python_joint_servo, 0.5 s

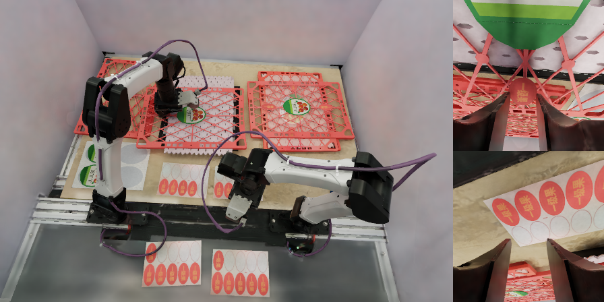R joints 69 75 45 -59 1 -92, 105 -131 69, 1 1 -100, 33 95 1, 43. L joints -19 123 101 -68 -1 66, 394 210 69, 1 1 -100, -100 -9 -1, 32. Camera -180 -47 867, 46 0 -89, 5 -100 2
right.servo_j([1.204, 1.302, 0.786, -1.037, 0.010, -1.606])
right.gripper.move(0.043)
left.servo_j([-0.327, 2.153, 1.769, -1.179, -0.017, 1.151])
left.gripper.move(0.032)

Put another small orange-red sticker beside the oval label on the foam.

right.gripper.move(0.044)
left.servo_j([-0.326, 2.157, 1.746, -1.170, -0.010, 1.176])
left.gripper.move(0.021)
